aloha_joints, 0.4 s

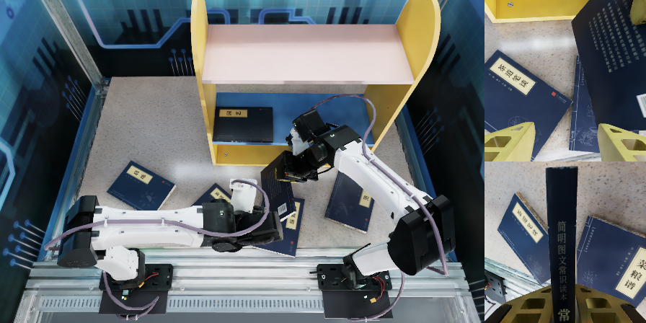R joints 28 82 68 -59 -23 31, 236 -105 160, 6 47 -88, 3 -88 -47, 8. L joints -84 88 72 -57 -36 -71, 134 -6 175, 62 -17 -77, -16 -98 9, 44. Camera -167 -3 945, 50 1 -86, 0 -100 -1
[-1.459, 1.530, 1.262, -0.995, -0.634, -1.238, 0.48, 0.487, 1.429, 1.188, -1.025, -0.402, 0.540, 0.09]

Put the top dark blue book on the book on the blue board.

[-1.459, 1.530, 1.262, -0.995, -0.634, -1.238, 0.47, 0.488, 1.436, 1.189, -1.023, -0.389, 0.542, 0.00]
